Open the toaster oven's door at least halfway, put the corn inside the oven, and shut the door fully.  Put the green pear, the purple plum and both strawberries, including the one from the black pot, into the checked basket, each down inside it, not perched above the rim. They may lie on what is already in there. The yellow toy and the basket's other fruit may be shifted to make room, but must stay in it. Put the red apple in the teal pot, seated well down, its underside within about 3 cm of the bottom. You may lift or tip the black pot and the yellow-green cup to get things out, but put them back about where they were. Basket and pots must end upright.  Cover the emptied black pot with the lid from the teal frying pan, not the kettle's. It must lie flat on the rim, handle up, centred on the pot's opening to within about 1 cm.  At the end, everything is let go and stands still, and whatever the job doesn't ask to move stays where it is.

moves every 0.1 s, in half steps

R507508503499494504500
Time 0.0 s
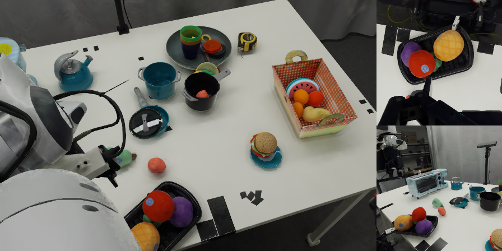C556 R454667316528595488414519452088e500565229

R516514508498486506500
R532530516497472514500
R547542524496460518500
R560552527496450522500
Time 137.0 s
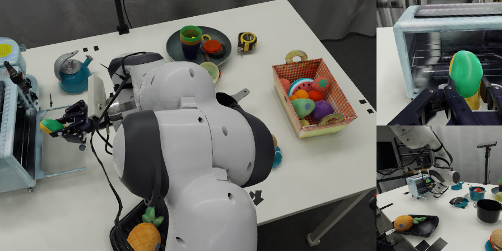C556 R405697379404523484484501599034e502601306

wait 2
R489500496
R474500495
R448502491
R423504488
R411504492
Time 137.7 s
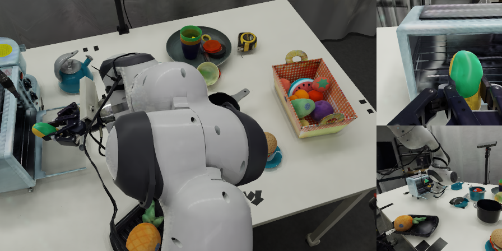C556 R399697375405524481481500598034e499601306

R404504498
R406504505499508502490
R411504509499510502490
R437506515499510504490
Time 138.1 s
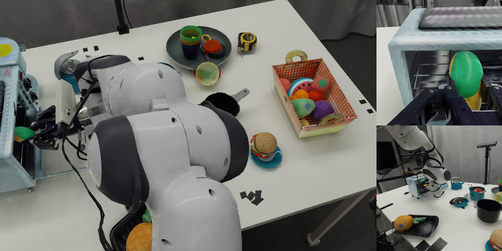C556 R386696372405525480480500598034e494601306

R442508517499510504490
R448506519499510504490
R447506521499510504490
R456506520499510504490
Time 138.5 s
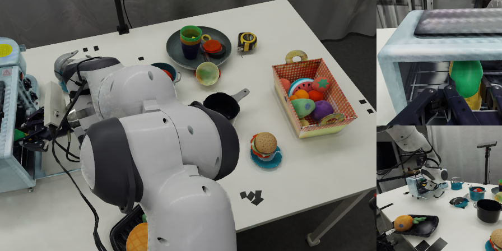C556 R380697371405525480480500598034e491603306

R459506519499510504490
R463504520499510504490
R465504519497510501490
R465504519497510501490
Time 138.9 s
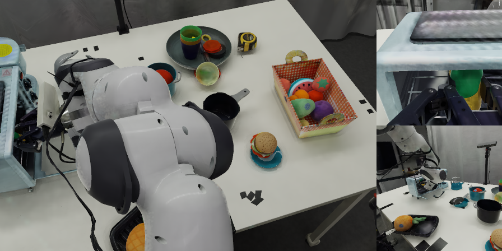C556 R376697371405525481480500598034e489604307

R467504520499510502490
R468504518499508504490
R470506518499508504490
R471506519499510504490
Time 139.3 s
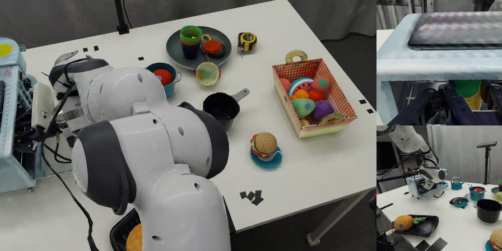C556 R373697370405525480479499598034e488604307

R477506521497510503490
R481504521497510503490
R485504522499510504490
R485504522499510502490
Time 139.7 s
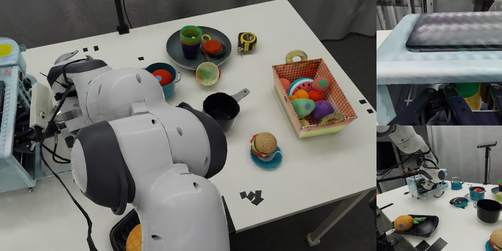C556 R372697370405525480480500598034e488605307

R486504520499510502518
R486504520499510502518
R488504515499506504518
R494504511499504502510
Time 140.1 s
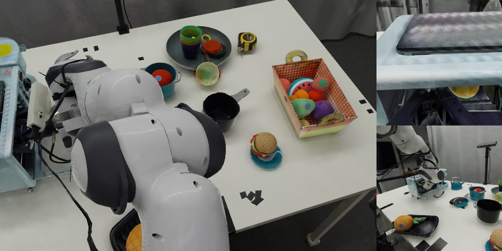C556 R370697372404524483483500599051e487606308

R499504508
R502500505
R504498501
R503496499
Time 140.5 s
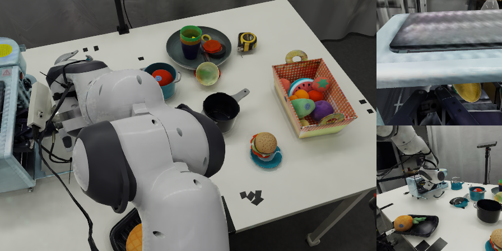C556 R370698373404524484484501599052e487607308

R503496499
R503498497
R501500496
R501500496
R501500496
R501500496
R501500496
R501500496
R501500496
R501500496
R501500496
R501500496
R501500496
R501500496
R501500496
R501500496
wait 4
R519498501
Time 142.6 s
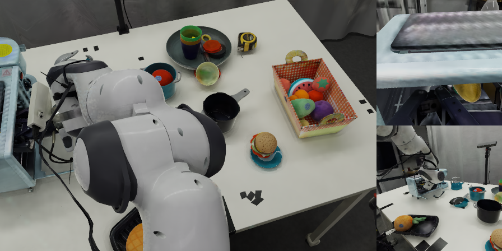C556 R370697373404524484484500599052e488606308

R535498504
R563498509
R585496513
R578496508
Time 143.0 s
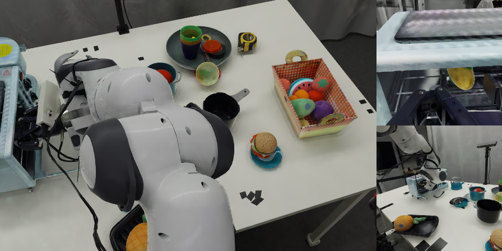C556 R377697375404524486486500599052e491605308

R586496505
R587498501
R574500496
R577508493500494496486
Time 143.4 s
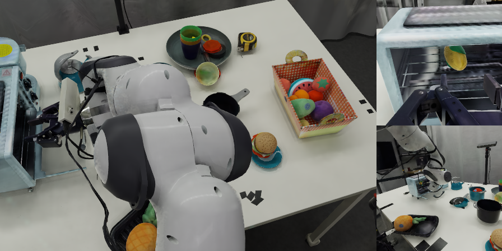C556 R389697377404524486486500599050e496602307

R583514490501492492486
R590520489502492490489
R597520487502492490486
R601522487502492488486
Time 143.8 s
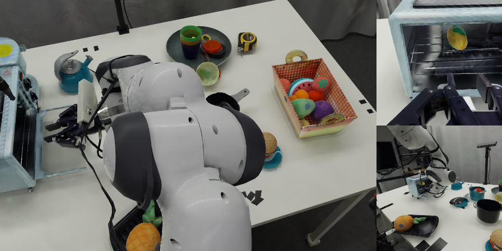C556 R402701377405529485485500599030e500600305

R601522487502492488489
R573514487501494492500
R571516486501492492486
R574520485502492490486
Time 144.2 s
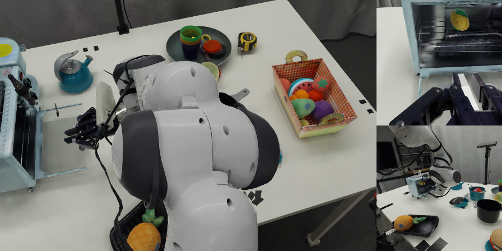C556 R414704377407534485484499599017e503598304

R585526485502492488488
R566518489501492492500
R559532486501492492490
R554550482500492489490
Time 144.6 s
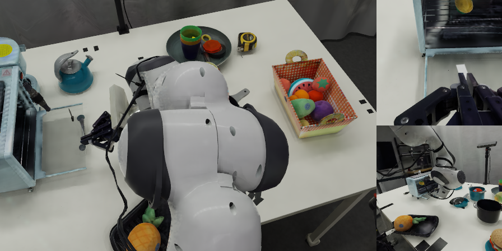C556 R425709376410540484482499598004e505597303

R551564479500490487493
R534582479501490485500
R515594482503492486500
R498588489502494488500
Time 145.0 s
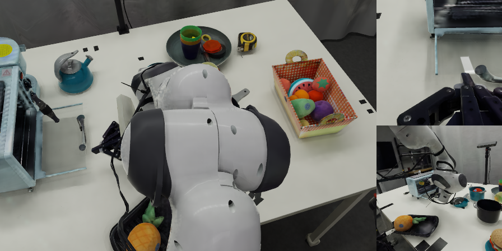C556 R430717372413545482480500598000e506599304

R478580490502494490500
R467566490501494492500
R465554496501494492500
R464542499502496494500
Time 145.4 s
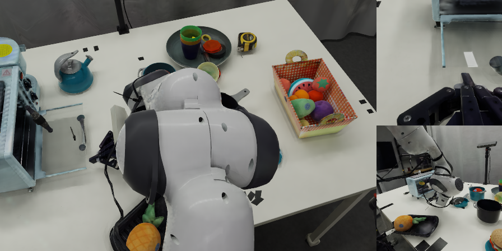C556 R427725369415548480478501598000e503602306

R466530504
R469524508
R470520510
R472518511
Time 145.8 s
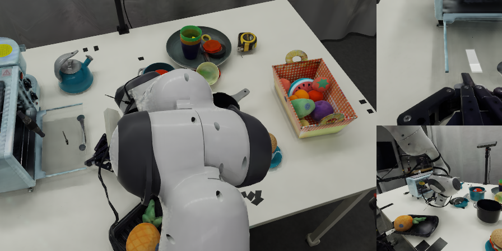C556 R424727368416550479476500597000e501602307

R470518510
R468518511
R470516512
R472514513
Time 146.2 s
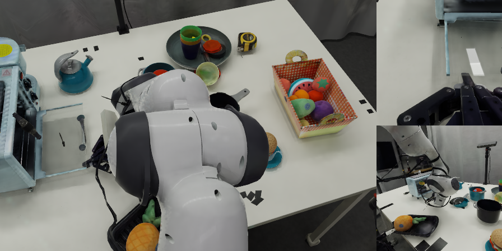C556 R422728367416550479476500597000e500602307

R475510514
R479510516
R479508516
R479508516
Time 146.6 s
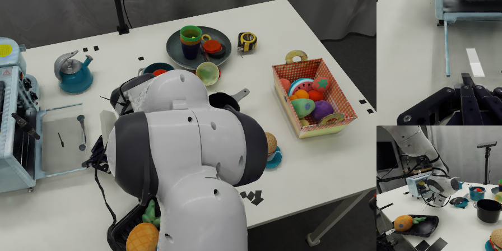C556 R421728367416550479476500597000e500603307

R481508516
R484506513
R492504510
R498500506
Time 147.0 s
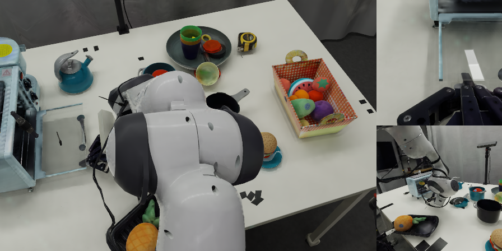C556 R419729369415549480477500597000e499605308

hold
R504498500
R505498498
R505498498
R505498498
R505498498
R505498498
R505498498
R505498498
R505498498
R503498497
R503498497
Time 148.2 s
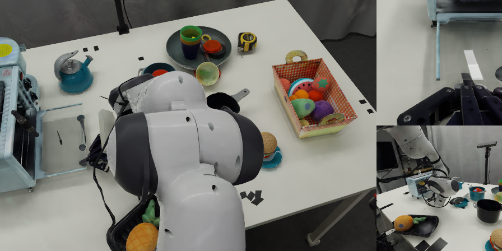C556 R419729369415549480477500597000e499605308

R501498496
R501498496
R501498496
R501498496
R496486494
R488474493
R480448490
R471426487
R464406487
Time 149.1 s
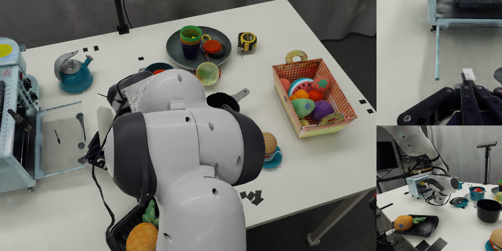C556 R418725370415550481477498597000e499602307

R459392485
R450390479
R445396477
R437404474494502500500
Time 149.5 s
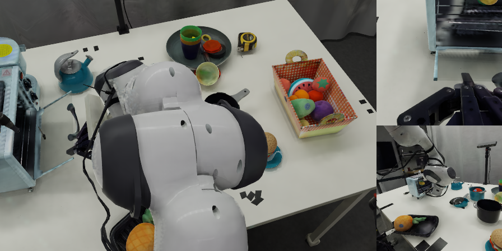C556 R413711369415550480476497597000e498594301

R433412475494502500500
R425422472494502500500
R421430472494502500500
R421444472494504500500
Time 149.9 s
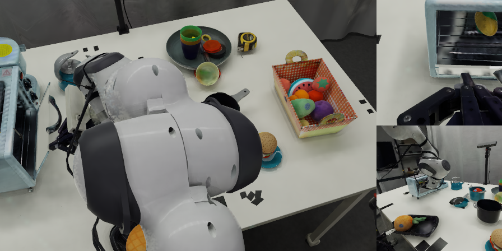C556 R404700366415549479475498597000e495589296

R427458477494504498500
R444474483496504499500
R454484487497504497500
R459490491496506499500
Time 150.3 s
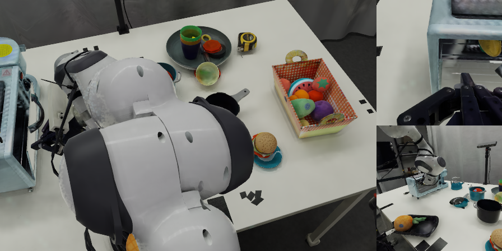C556 R396695363415549478474498597000e492587294

R468494494494506498500
R468494494494506498500
R469496497497506497500
R467494498497506497500
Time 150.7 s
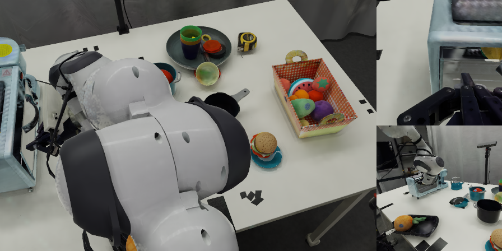C556 R394695362415548478474498597000e491587294

R468494499497506497500
R467494498497506497500
R467494498497506497500
R470496499496506499500
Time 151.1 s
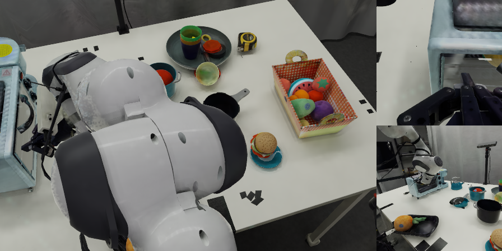C556 R391694361415549478474498597000e490587293

R476496502496506499500
R482498504496506499500
R485498507497506497500
R485498507497506497500
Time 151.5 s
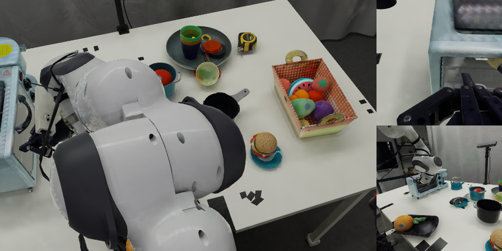C556 R390694361415549478475499597000e490587293

R485498507497506497500
R485498505
R486498503
R487496501
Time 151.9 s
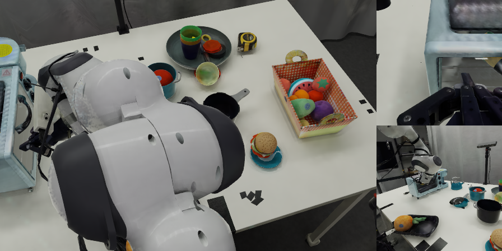C556 R390694362416550480477500597000e490587293

R487496500
R487496500
R488496498
R504494501
R519490505
R560484516
R600478525503498499500
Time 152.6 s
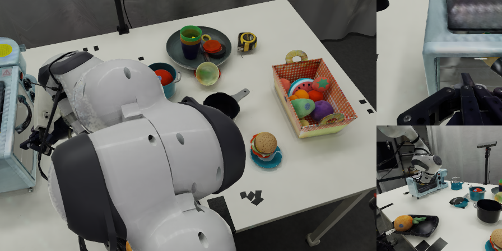C556 R392693363415550481478500598000e491586292

R643480535508494495500
R673486533514488490500
R684496529523482485514
R681506523530478482505
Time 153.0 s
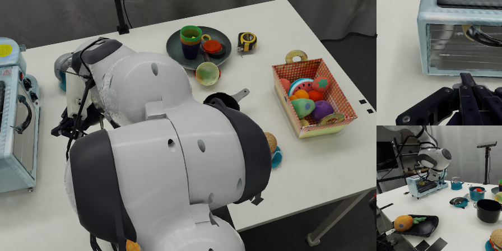C556 R413691373418555484477493597007e496584290

R676512519534474479500
R671516517534470477500
R671516517535468475505
R672516520533466474505
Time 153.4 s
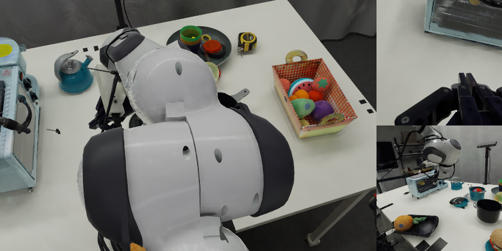C556 R437692379427568488466480592008e500581288

R673516522531466473506
R674516527531466475500
R672516531529464475505
R674516531529462475500
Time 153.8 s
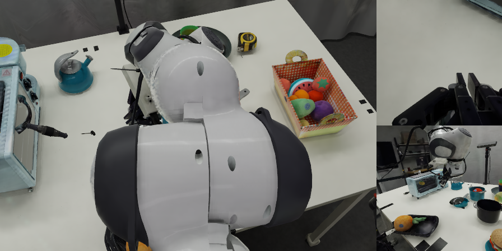C556 R460694385439579492452471583014e504581286

R673518533527462474506
R673518533525462473500
R673522535523460472500
R674526538521460472500
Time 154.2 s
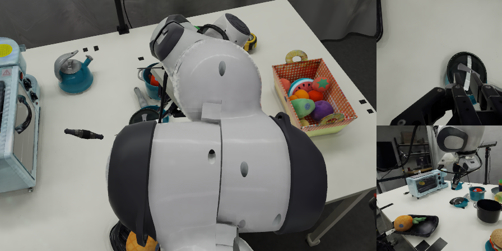C556 R484693392451587497437467570018e507581287

R674532542519460471505
R676536543520460469505
R676538545518460468506
R675538547518460468500
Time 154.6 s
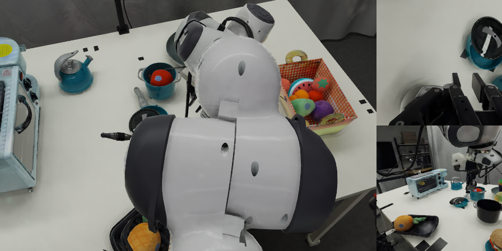C556 R507695398464593501423470556024e511583289

R665536545516460470505
R657534542513462471500
R639534535510466474500
R624532529507470477500
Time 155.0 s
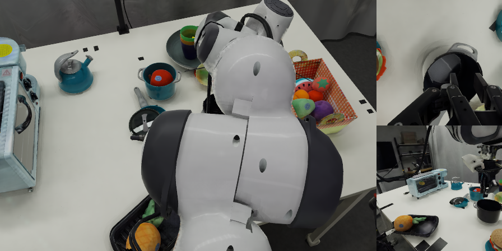C556 R526696404476597505413476543028e514587292

R603532522503474480500
R588530516502476484500
R567528510500482487500
R551526502499486491500
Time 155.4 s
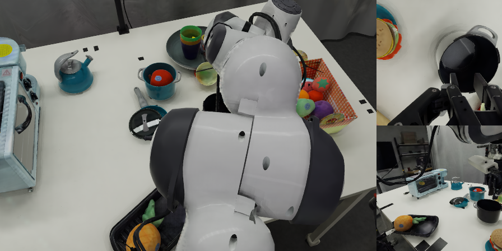C556 R533697408481598507409479537028e516589294

R541524498496488492500
R538524495496488492500
R537524493496488492500
R535524492496488494500
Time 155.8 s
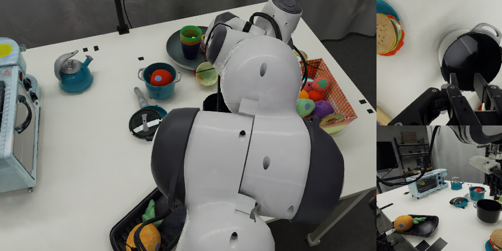C556 R535698408482598507408481534028e516590295

R531522492496492494500
R523516496497494497500
R511506498
hold
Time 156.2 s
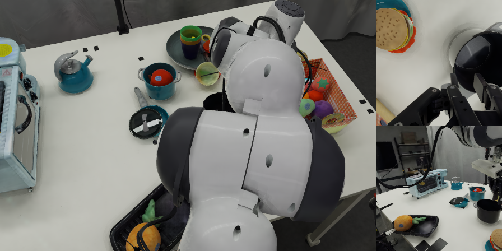C556 R539701408484599505407483532028e517591296

R496494499
R493494495
R494496493
R494498493
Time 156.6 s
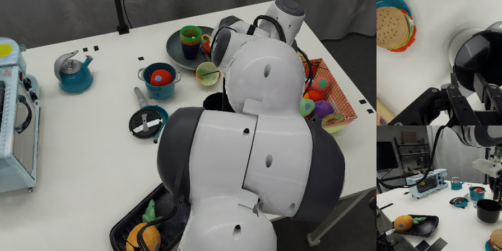C556 R539700408484599505407483531028e517592297

R495498496
R495498496
R497496497
R497496497
R497496497
R497496497
R497496497
R499498497
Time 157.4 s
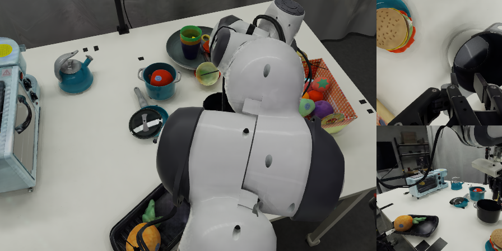C556 R538700408484599505406483531028e517591297

hold
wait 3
R501512496
R503522497
R504542500
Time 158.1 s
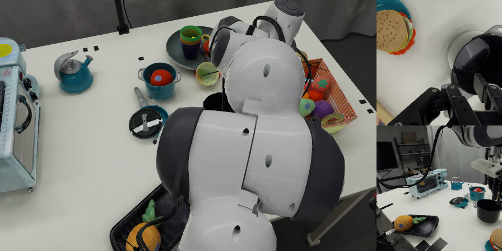C556 R538701406484599504407483531028e517592297

R505558504
R507552509
R506556517
R503554520
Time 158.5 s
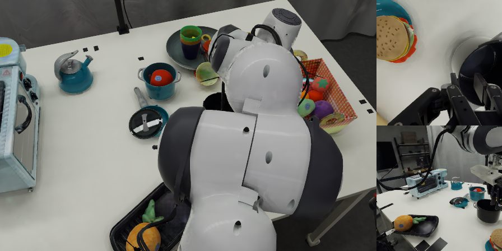C556 R538707405484599502407484532028e518593298

R502550522
R500540522
R500536522
R499532521
